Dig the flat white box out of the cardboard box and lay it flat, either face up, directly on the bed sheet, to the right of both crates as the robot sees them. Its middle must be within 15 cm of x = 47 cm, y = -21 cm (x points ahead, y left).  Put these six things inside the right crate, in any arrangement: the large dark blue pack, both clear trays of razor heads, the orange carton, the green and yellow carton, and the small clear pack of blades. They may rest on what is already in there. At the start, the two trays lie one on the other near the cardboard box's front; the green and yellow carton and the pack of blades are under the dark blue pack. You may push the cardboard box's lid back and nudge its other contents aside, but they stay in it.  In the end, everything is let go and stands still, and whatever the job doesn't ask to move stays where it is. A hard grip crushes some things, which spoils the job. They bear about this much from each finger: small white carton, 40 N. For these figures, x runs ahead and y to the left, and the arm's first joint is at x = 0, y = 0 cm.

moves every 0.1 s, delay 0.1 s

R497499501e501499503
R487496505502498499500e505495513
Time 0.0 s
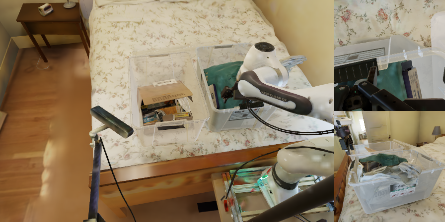C555 R580713412494600502400494505088e640622307

R471492510504496498500e508490528
R452488517507494497500e510484546
R432487522508492497500e505480564
R414489524510491498500e494480577
R400495524511491498500e479482584
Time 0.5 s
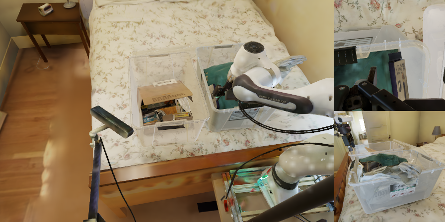C555 R567710415497599511400497497088e643619316

R390502521512491499500e464487584
R385508514513491500500e450494577
R387512507513491500500e442500564
R397513501513492501500e441505549
R414511498511493501500e447507535
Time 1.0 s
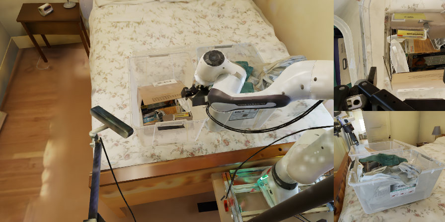C555 R530710417494596528402499482088e634615340

R438507500508495501500e460507523
R463501505505498501500e475505514
R481497508503500501500
R490494509
R494494507
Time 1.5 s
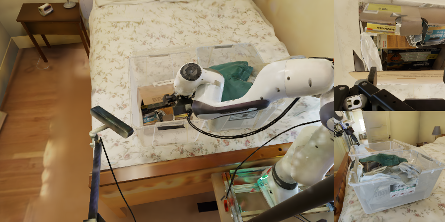C555 R512714415492593535403500476088e622617347

R494495505
R495497504
R495498503
R496499502
R498500501
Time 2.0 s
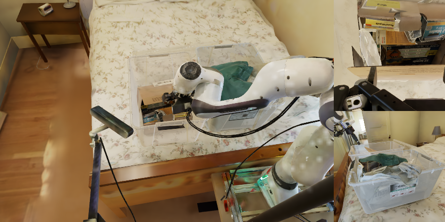C555 R511713417491593536403500477088e622617347

hold
hold
hold
hold
R501513506501500500460
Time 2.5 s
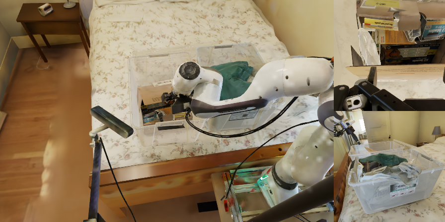C555 R510713417491593536403500477088e621617348

R502526512502499501460
R502539517503498501460
R503548519503498501465
R504551519502498501474
R503537513501499501484
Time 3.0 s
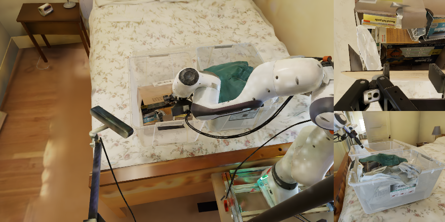C555 R510723422491591539403501476051e617619351

R501533516501499501494
R499532519
R497535524
R494522533500500502500
R490506540
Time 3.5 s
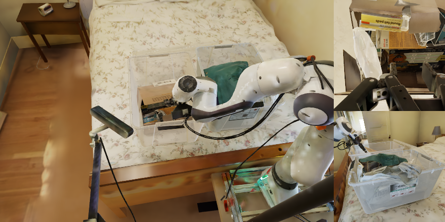C555 R510736429490591541403501475040e610622356

R488493539501500503500
R487483541501498503500
R487480541500498503500
R489482537499498502500
R488477540
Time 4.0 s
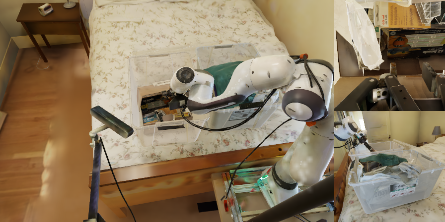C555 R507733443488590543403499476040e606625361

R488473543499498501500
R487467547
R486464549499498501500
R486465551499498502500
R485468552
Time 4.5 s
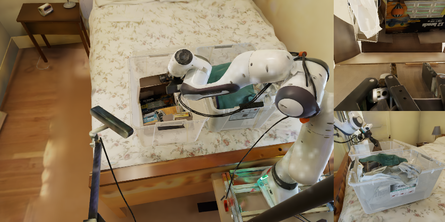C555 R503721458486588544403497475040e604627366

R485474551498498502500
R484478549498498502500
R485484542498498502500
R485487542498498502500
R484489543498497503500
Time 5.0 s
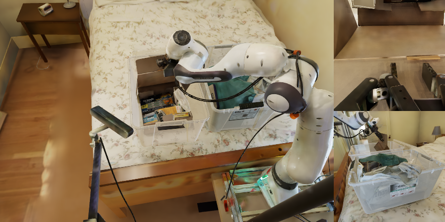C555 R499712476483587546403495475040e600632372

R485491539498497503500
R484493543499497504500
R485495543500497504500
R485497541500497504500
R488499529500498503500
